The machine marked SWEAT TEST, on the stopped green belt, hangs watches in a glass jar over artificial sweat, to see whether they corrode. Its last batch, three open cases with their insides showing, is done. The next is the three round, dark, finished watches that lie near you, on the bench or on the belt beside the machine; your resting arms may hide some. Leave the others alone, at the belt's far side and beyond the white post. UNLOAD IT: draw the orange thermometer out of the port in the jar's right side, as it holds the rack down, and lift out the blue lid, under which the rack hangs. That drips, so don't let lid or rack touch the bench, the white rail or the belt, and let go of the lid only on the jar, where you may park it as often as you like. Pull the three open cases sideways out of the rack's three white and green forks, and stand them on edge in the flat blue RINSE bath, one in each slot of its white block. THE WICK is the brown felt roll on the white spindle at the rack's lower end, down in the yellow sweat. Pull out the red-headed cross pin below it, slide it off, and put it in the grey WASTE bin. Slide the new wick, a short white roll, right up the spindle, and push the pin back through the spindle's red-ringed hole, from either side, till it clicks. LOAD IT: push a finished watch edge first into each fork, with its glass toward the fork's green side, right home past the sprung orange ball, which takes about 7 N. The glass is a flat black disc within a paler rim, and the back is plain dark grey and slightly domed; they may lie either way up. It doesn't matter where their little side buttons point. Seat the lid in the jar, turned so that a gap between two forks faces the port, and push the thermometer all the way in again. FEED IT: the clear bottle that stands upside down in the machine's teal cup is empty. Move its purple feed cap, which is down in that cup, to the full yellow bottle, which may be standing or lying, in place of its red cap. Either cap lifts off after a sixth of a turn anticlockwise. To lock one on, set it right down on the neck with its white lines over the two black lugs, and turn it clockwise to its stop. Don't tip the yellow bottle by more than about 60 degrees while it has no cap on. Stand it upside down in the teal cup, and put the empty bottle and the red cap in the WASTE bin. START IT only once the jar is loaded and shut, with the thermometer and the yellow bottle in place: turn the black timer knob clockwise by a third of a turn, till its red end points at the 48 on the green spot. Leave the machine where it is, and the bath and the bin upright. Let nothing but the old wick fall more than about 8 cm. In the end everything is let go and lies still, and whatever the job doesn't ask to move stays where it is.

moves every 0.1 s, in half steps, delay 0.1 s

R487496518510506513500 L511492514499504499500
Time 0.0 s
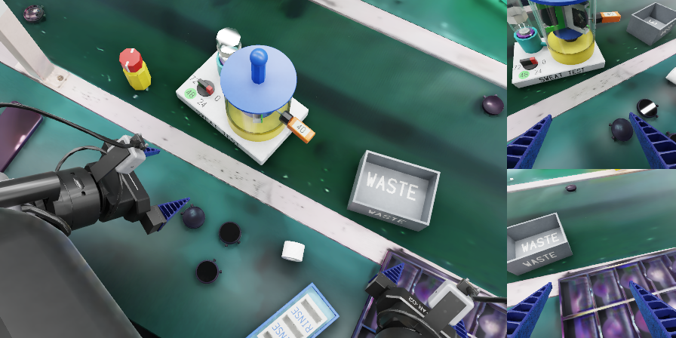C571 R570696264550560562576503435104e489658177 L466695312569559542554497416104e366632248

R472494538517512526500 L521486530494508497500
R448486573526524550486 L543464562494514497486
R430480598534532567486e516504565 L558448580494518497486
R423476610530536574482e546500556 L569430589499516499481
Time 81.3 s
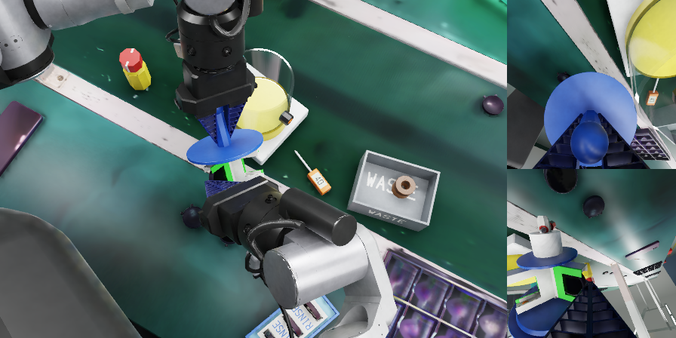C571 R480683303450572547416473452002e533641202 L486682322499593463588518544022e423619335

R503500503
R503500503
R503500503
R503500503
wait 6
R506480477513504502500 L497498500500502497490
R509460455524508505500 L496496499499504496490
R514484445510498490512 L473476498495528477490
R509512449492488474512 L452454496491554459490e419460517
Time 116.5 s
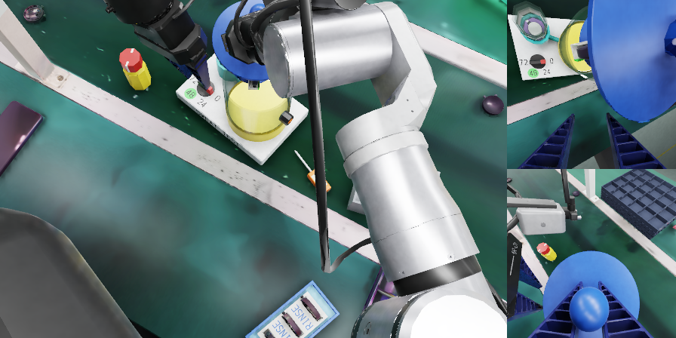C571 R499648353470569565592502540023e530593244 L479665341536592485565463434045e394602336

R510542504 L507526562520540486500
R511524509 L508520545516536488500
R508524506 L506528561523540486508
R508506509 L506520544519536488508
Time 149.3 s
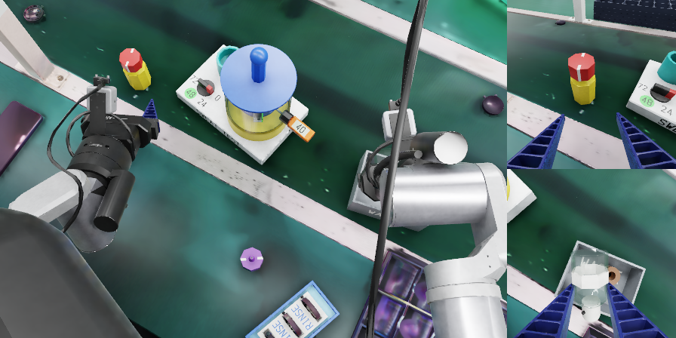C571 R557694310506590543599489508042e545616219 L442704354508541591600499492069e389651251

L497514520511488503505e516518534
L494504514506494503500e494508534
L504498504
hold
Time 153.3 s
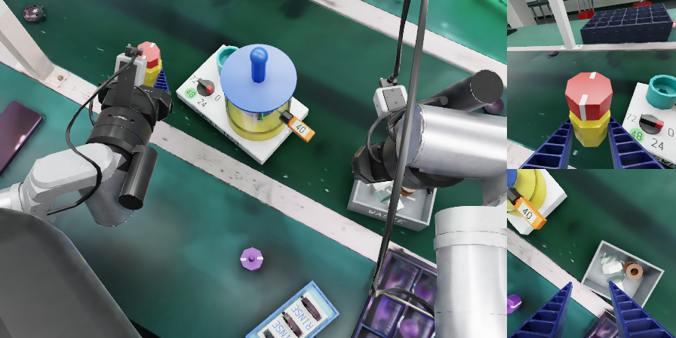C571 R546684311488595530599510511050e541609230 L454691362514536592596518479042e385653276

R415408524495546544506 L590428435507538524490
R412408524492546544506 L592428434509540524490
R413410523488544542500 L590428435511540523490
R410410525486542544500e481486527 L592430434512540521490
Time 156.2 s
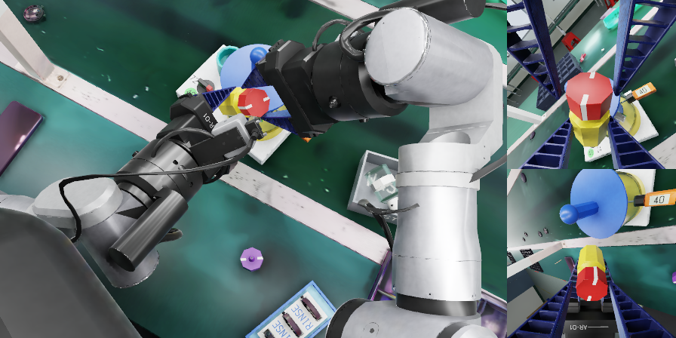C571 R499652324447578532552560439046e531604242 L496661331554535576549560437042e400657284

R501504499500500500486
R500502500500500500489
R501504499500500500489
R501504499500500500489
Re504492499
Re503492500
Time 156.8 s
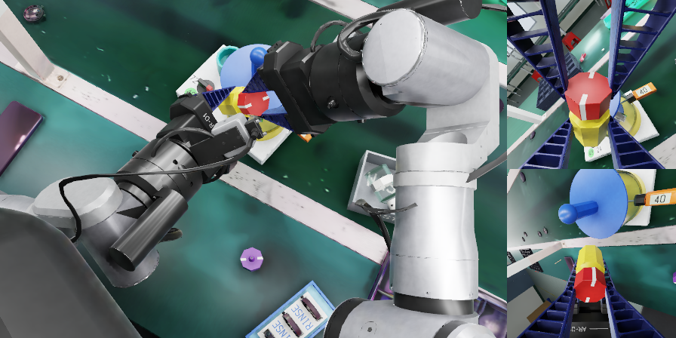C571 R499652324446578532552560439038e531604242 L495661331554535576550560437042e399657284

hold
hold
hold
hold
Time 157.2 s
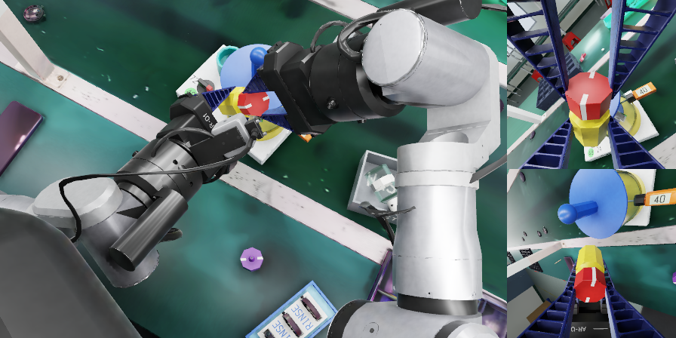C571 R499653324447578532552560439038e531604242 L495661331554536576550560437042e400657284

L501498499500500500523
L501498499500500500523
L499500499500500500516
R499496501
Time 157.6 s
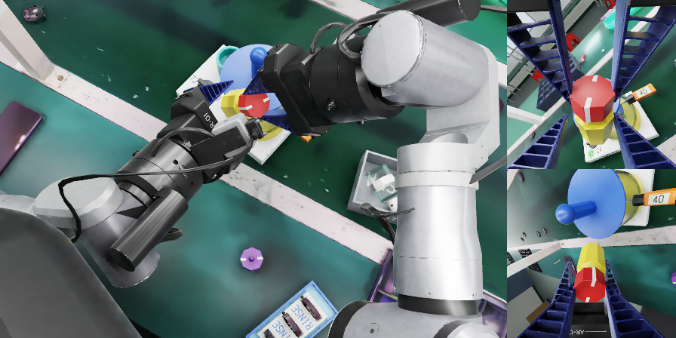C571 R499653324447579532552560439038e531604241 L496661331554535576550560437062e400657284

R499496501
R499496501
hold
L500502500504506493500
L500500500510512487500
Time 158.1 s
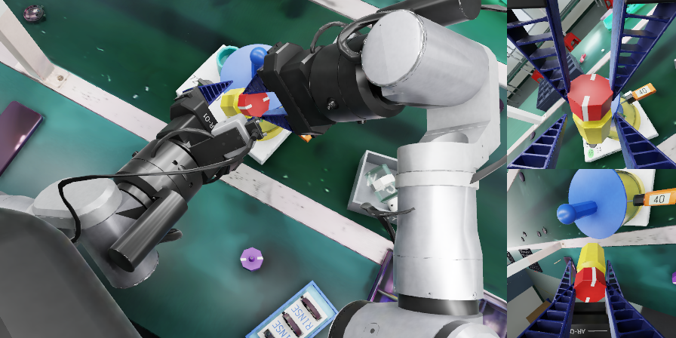C571 R499653324447579532552560439038e531604241 L496661330555534576550559437063e398656285

L499502499519524479500
L500500497525532471500
L496510496527534471500
L497510497529534469500
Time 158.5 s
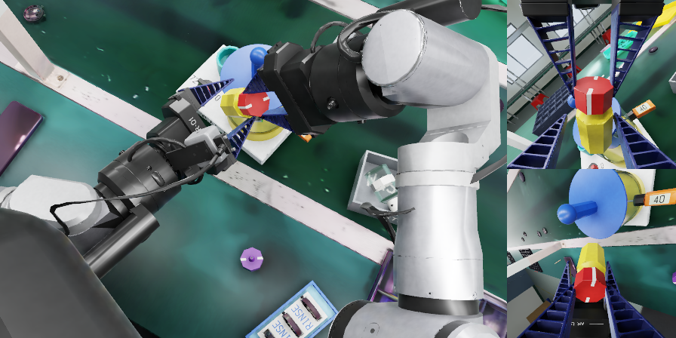C571 R499653324447579532552560439038e531604241 L497658330573510568551558437063e383648291

L494512500530534471500
L496510501532534469500
L500510497532536467500
L500510497533538465500
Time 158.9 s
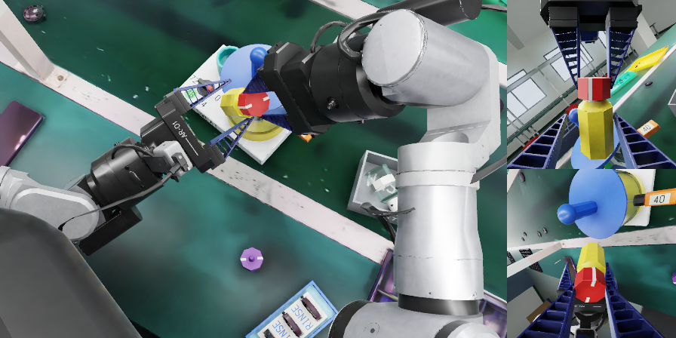C571 R499653324447578532552560439038e531604242 L496658329585478548551558436063e379642299

L500510500532534469500
L501506501529530472500
L503504500520520481500
L503506503513512487500
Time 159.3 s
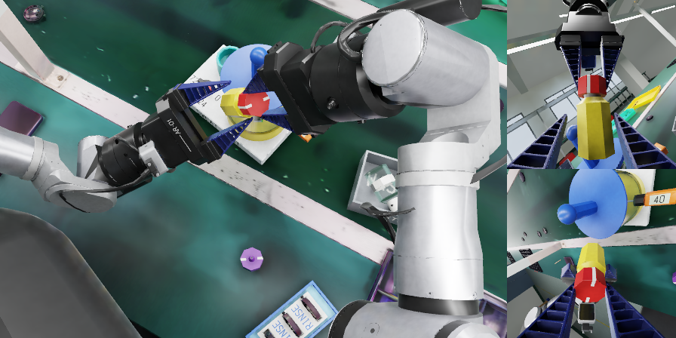C571 R499653324447578532552560439038e531604242 L495658328585451520549559436063e390643308

L501504501506506494500
hold
hold
hold
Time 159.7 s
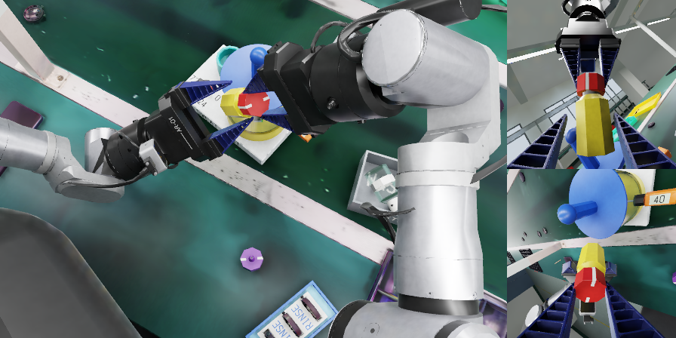C571 R499653324447578532552560439038e531604242 L496659329583447515549559437063e395645309

L503502503501500499491
L506504506501500499491
L504504504500500500470
L501500501500500500475
L500500500500500500485
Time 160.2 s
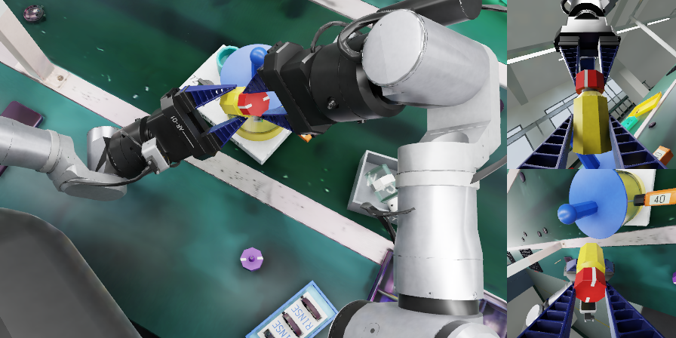C571 R499653324447578532552560439038e531604242 L496659329583446514549560437044e396645309

L500500500500500500489
L500500500500500500489
L500500500500500500489
R500500500509484492490
R500500500519466482490
R499500499532444469490
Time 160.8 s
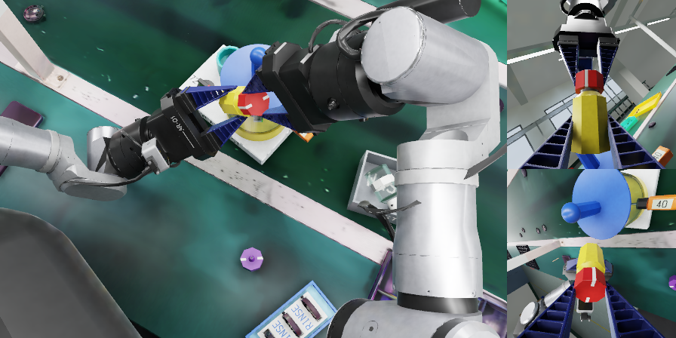C571 R499653324447579531559561447038e531603242 L496659329583447514549560437042e396645309

R500500500542428463490
R499500499542424460490
R499500499543424458490
R499500499535438467490
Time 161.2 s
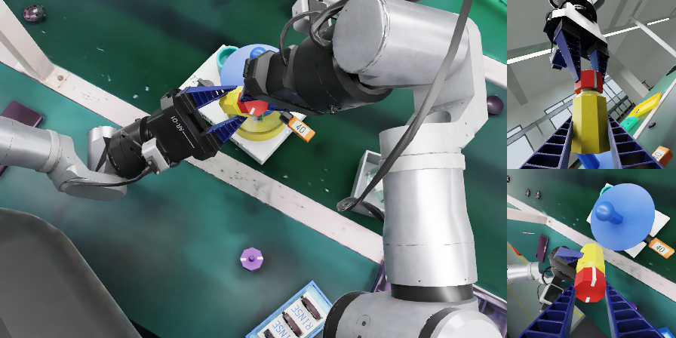C571 R499652324453583530588548503038e530600243 L496659329583447514549560437042e396645310

R497500500524454476490
R497500500512478489490
R499500499503494497490e507492496
Re506492497
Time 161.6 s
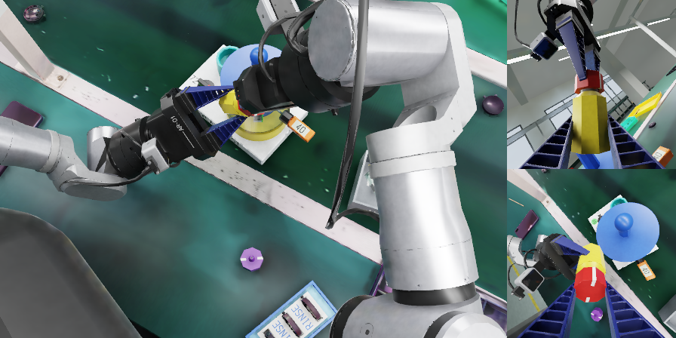C571 R499652324457585530589533533038e531600243 L496659329583446514549560437042e396645310

hold
hold
hold
R500496497
R503492494
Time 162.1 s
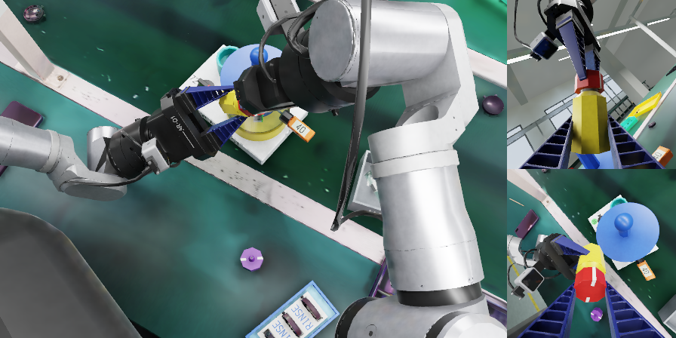C571 R499652324457585530589533533038e532599242 L496659329583446514549560437042e396645310

R507482490
R513474487
R522464479499504501490
R532458472497508503490
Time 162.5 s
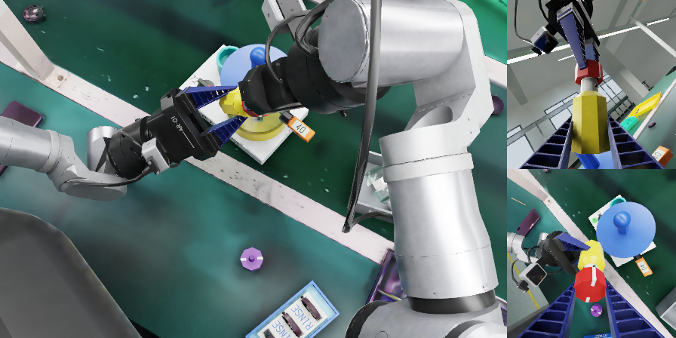C571 R501649322457585530589533533038e534598240 L496659329583447514549560437042e396645309

R570470449483538508490
R603486425469570514490
R617504420461584518490
R607508424463586519490
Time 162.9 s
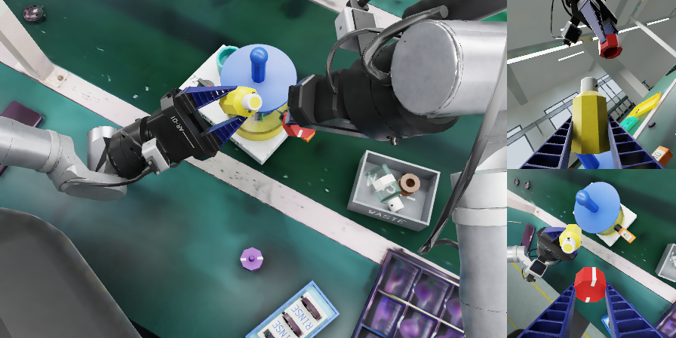C571 R517643310462587531590542494038e543596230 L496659329583447514549560437042e396645309

R600516431463588519490
R593520438463588519490
R583526448464590521490
R579532455466592519490
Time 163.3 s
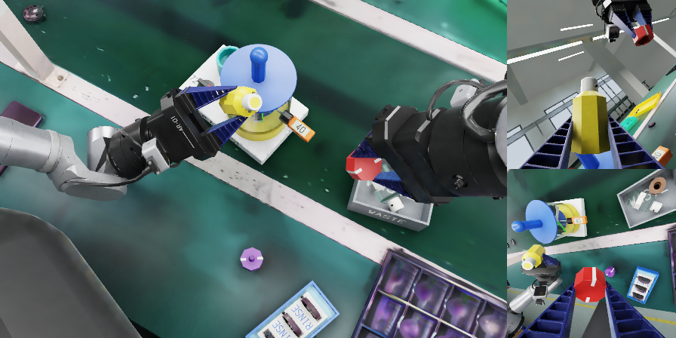C571 R537646297469590529558543430038e551597218 L496659329583447514549560437042e396645309

R569540464466592519490
R563544470469592519490
R553550480470592518490
R547554485470592518490
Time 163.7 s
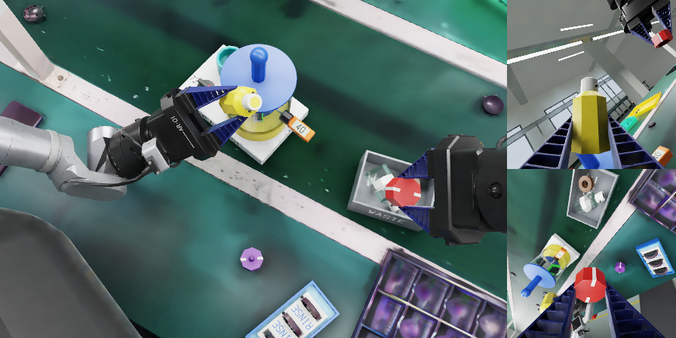C571 R550654290474593527492526404038e554598212 L496659329583447514549560437042e396645309

R533560496471592519490
R530566502471592519490
R515572513474592519490
R508576520474594519490
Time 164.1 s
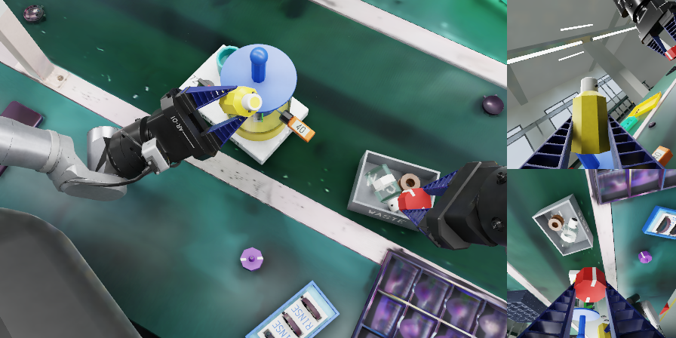C571 R556666290478595523429501429038e553603211 L496659329583447514549560437042e396645309

R497584528476592521490
R492588538477594519490
R484588544478588518490
R478584546481582515490
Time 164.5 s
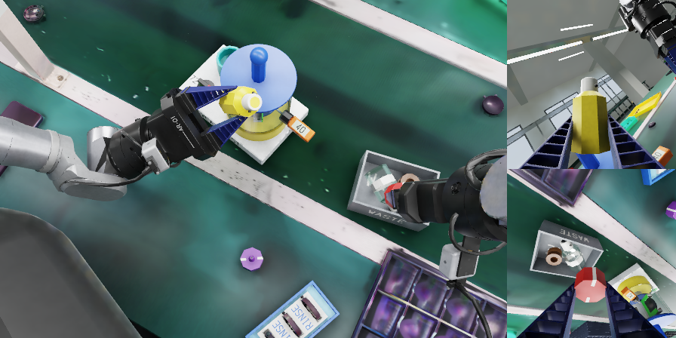C571 R555682298479595522402481493038e549609217 L496659329583447514549560437042e396645309

R484564535488558511490
R490542521493536507490e473524529
R501522507494518503490
R497508503
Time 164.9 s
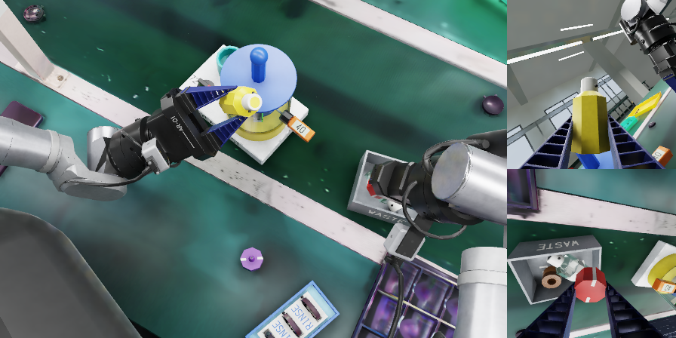C571 R552694304481596522408475530038e543614224 L496659329583447514549560437042e396645309

R504500499
hold
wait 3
R503508500
R501514501
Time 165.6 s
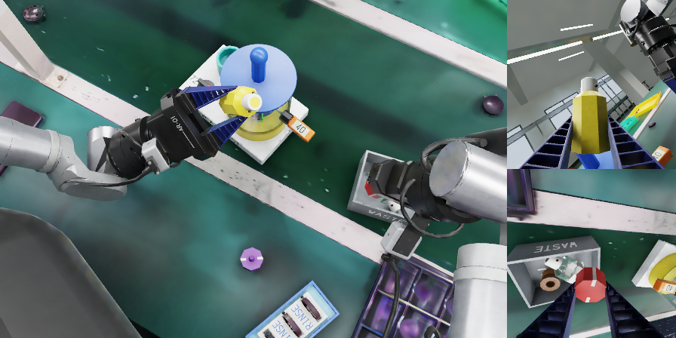C571 R552694304480596521409474531038e542615225 L496659329583447514549560437042e396645309

R499530501
R500542500
R501548496
R503544497
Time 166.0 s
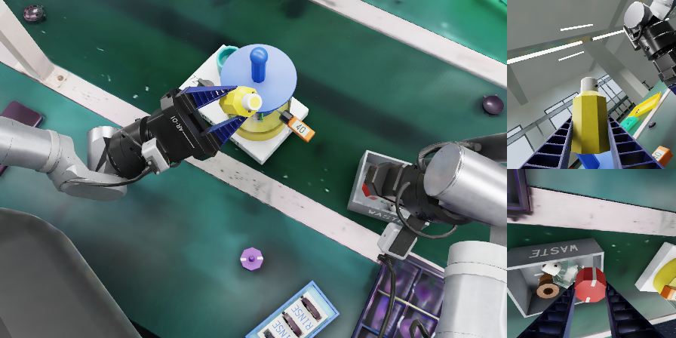C571 R552700305480596522409474531038e540617227 L496659329583447514549560437042e396645309

R500532497
R500520497
R501510499500500500514
R501504499500500500508
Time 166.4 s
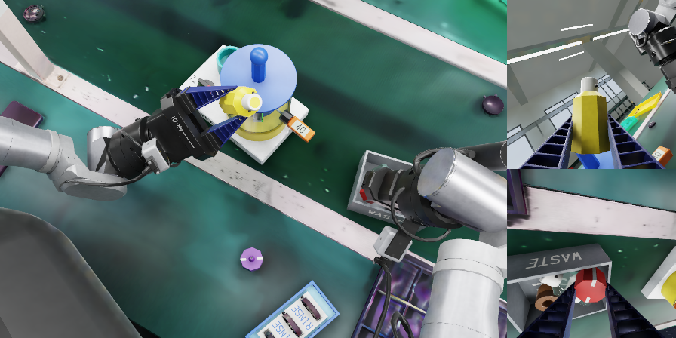C571 R552705305480596521409474531039e537618229 L496659329583447514549560437042e396645309

R500502500500500500505
hold
hold
hold
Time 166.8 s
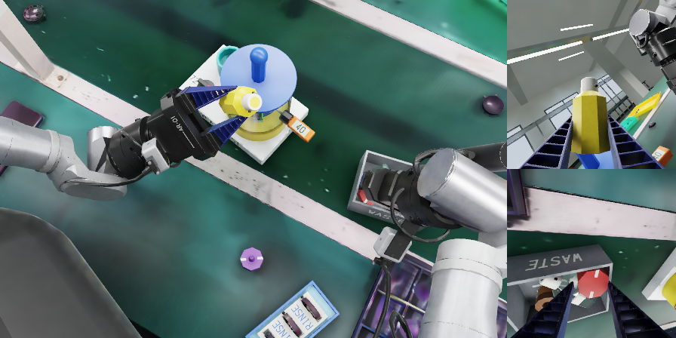C571 R552706305480596521409474531046e537618230 L496659329583447514549560437042e396645309

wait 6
R500500500500500500514
R500502500500500500514
R500502500500500500517
R501502499500500500511
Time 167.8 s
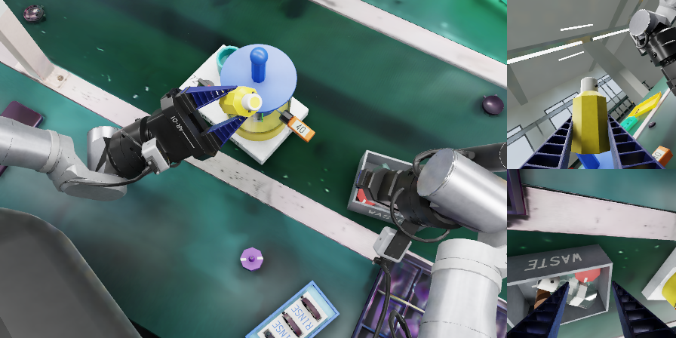C571 R552706305480596521409474531061e537618230 L496659329583447514549560437042e396645309

R501502499500500500509
hold
hold
hold
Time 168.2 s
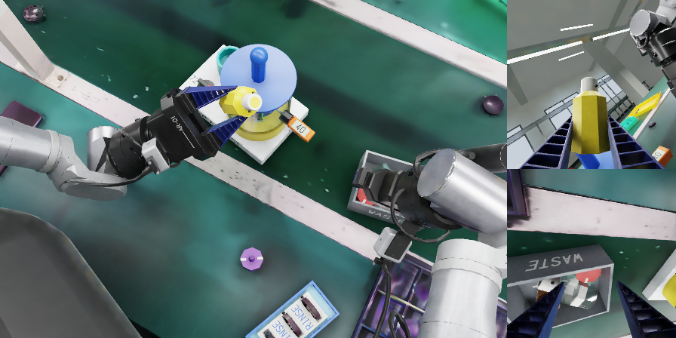C571 R552706305480596521409474531071e537618229 L496659329583447514549560437042e396645309

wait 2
R496472499501498499500
R492442497500496497500
R448456472499458482500
R400486452496424467500
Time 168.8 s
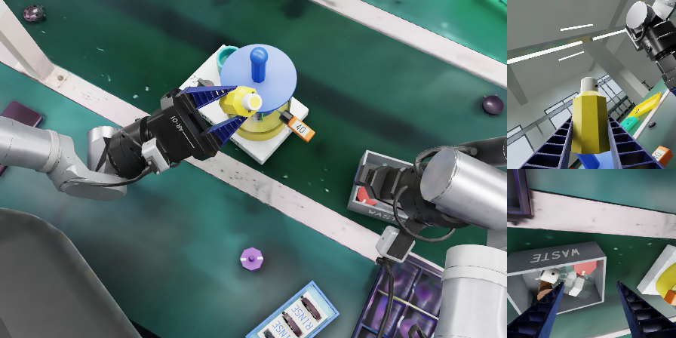C571 R551699304482596520406477527071e541617225 L496659329583447514549560437042e396645309

R367508434491408467500
R367508434489404469500
R372510434486404471495e486514511
R374508436483404474495e473516529
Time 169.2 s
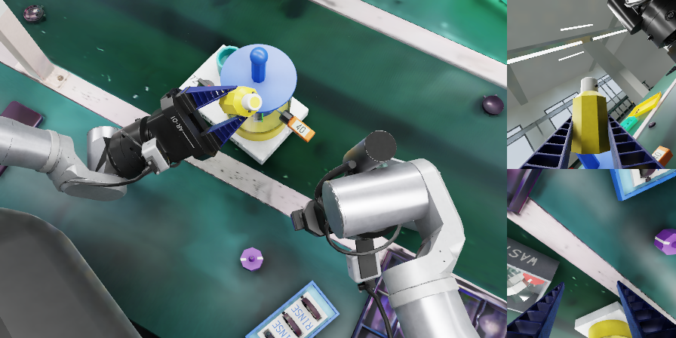C571 R527700291497600507406500465071e544618220 L496659329583447514549560437042e396645309

R371508438481408480495
R381508443479410481500
R419506459485436487500
R448502472490460493500
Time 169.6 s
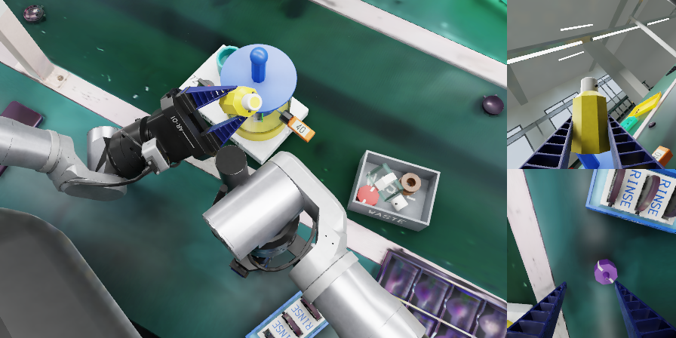C571 R502702279510599496446502416066e537620228 L496659329583447514549560437042e396645309

R482500487494482494500
R492500497499494499500
hold
hold
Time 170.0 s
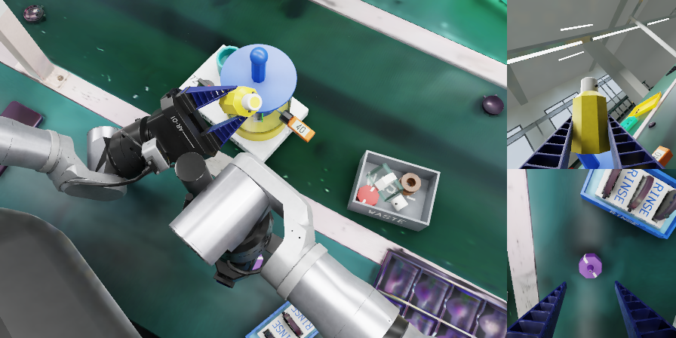C571 R497702277513599494457500410066e534620232 L496659329583447514549560437042e396645309

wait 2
R506518497
R507536496
R509554494499502499490
R506560494499502499490
R503548494500502500491
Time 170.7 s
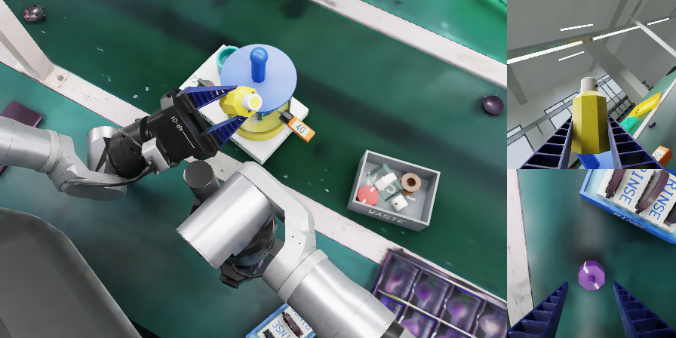C571 R499710277514599494457501410059e533623230 L496659329583447514549560437042e396645309

R503534497500500500495
R501516499500500500471
R500504500500500500473
R500500500500500500485
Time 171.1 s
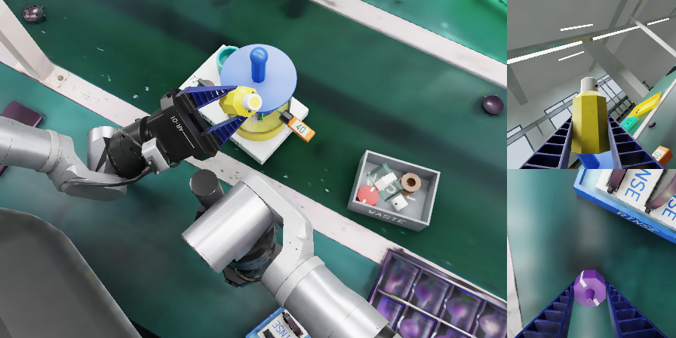C571 R499715276514599494456500410040e532625230 L496659329583447514549560437042e396645310

R500500500500500500489
R500500500500500500489
R500500500500500500489
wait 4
R499460501501498501490 L500502494499504501490
R499422501501496504490 L500504492497506503490
R496384513517482520490 L497526445483528511490
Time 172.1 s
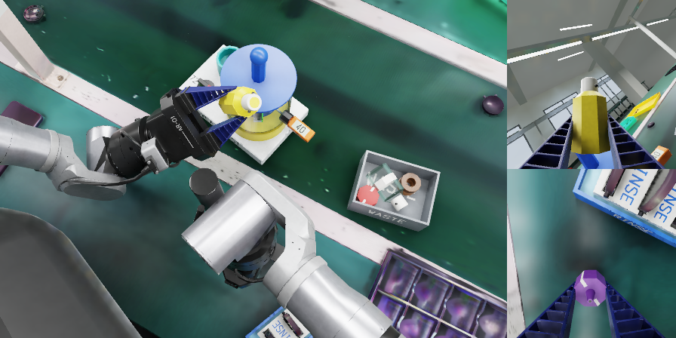C571 R499711275513599494457500410038e534623228 L496660329584447514548560436042e395645310

R491366514528466534490 L490548401469550519490
R493356515535460539490 L487562377463560528490
R487354518539460540490e557476406 L488560375461558532490
R490362515540464536490e541490407 L489556380460552533490
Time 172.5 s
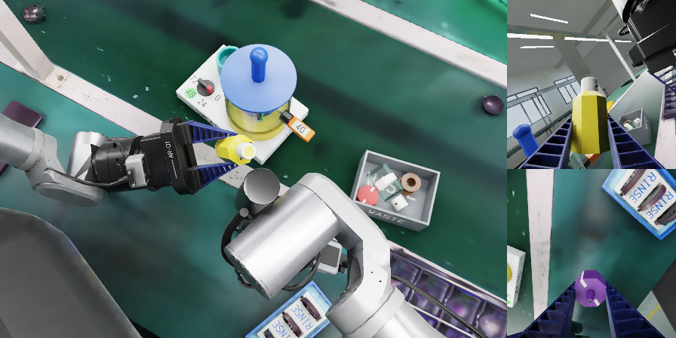C571 R498684278488598513479510403038e547614216 L494670310592462494514547413042e392640314

R490368513542468535490 L491554384461548535490
R493404510531478523490 L493538415473534526490
R498440507521488513490 L495520446484522518490
R496472501510494507490 L498508474493512510490
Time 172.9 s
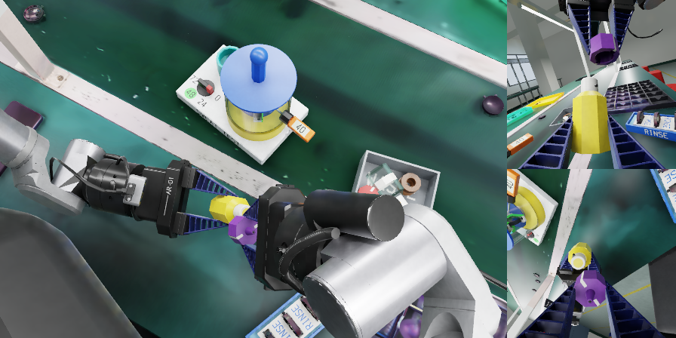C571 R496661280465588531495531405038e553611202 L492679290594478474479524405042e392637318

R500492500 L500500492
hold
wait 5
R501504501
R504510504
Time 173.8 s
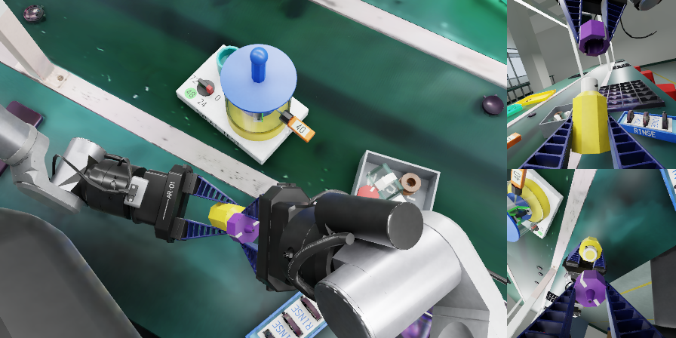C571 R496659280462587533496534406038e554612200 L492680288594480471475522406042e393635319

R510526510
R515536513
R517542512497500500490
R515542513
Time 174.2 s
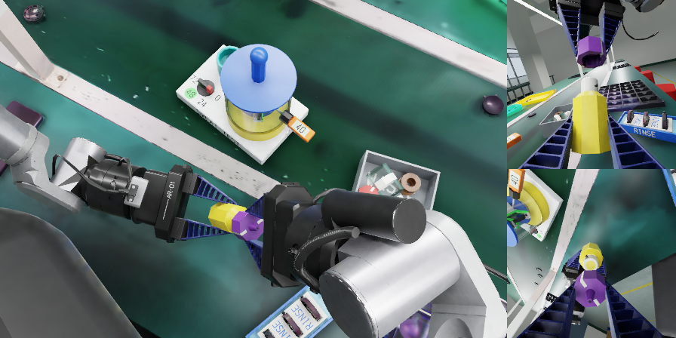C571 R498664282462586533496534406038e553614200 L492680288594480471475522406042e393635319

R503534511
R491524508
R486520508
R489524508
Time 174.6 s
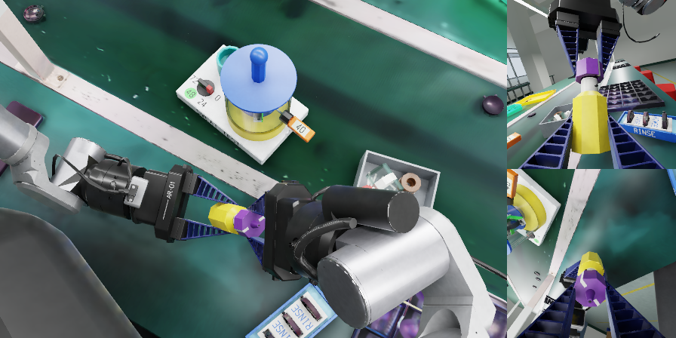C571 R498670284462587532496533406038e551616202 L492680288594480471475522406042e393635319

R489518505
R493512504
R497506503
R499504501
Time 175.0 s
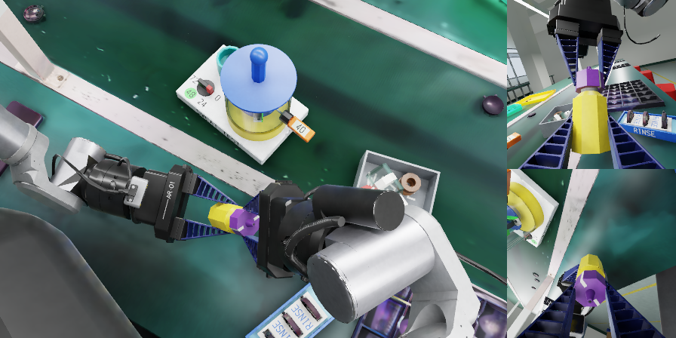C571 R496673285462587532496533406038e550618203 L492680288594480471475522406042e393635319

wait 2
R500502500489518505490
R499502499477534511490
R499502496463554519490
R499500496451572527490
